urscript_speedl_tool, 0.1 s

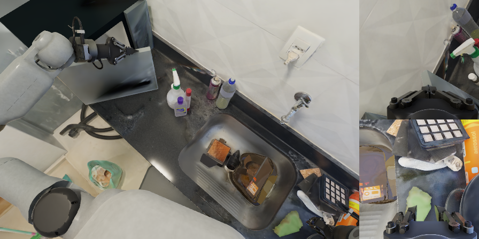R 484 816 -94, 13 99 6, 71 -5 -70, 36. L -164 611 529, 70 53 48, -3 68 -73, 0. Camera 935, 0 93 37, 100 0 0

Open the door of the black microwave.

speedl(in_tool([0.000, 0.000, 0.000, 0.00, 0.00, 0.00]), a=5) # right
rq_move(153) # right
speedl(in_tool([0.037, 0.041, -0.015, -0.01, 0.09, 0.03]), a=5) # left
rq_move(255) # left
